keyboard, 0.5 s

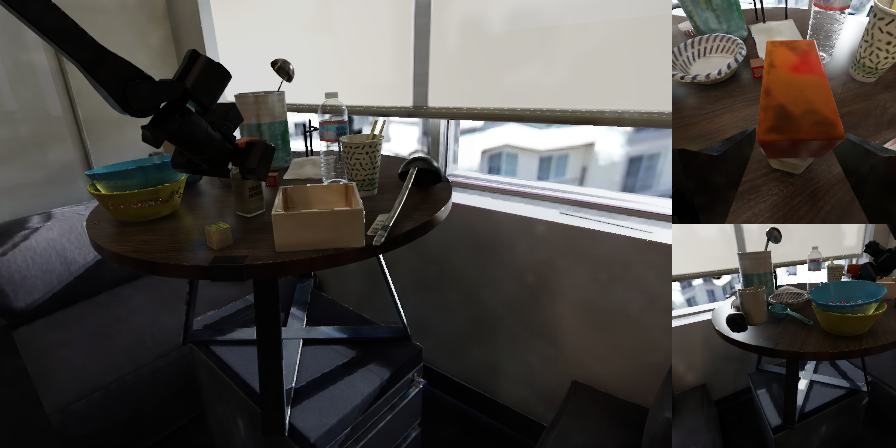R -175 180 700, 32 63 70, 91 1 -42, 68. Camera 253, -2 38 93, 100 5 0

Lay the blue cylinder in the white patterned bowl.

> a14 r24 s58 k1 e7 j3
